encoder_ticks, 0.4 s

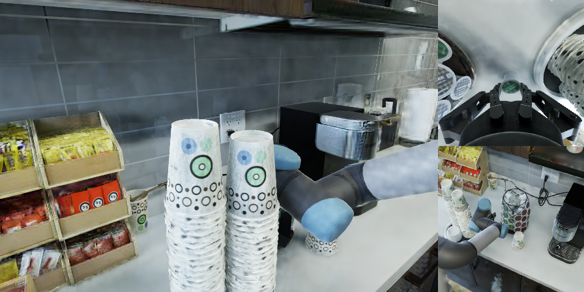R joints -177 -79 113 -140 -78 -215, 559 219 51, 26 22 -94, -64 77 0, 44. Camera 147 505 503, 81 -50 -31, -53 -85 -3
40,1149,3331,456,1159,-395,44

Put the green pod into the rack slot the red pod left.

29,1096,3313,530,1162,-405,30
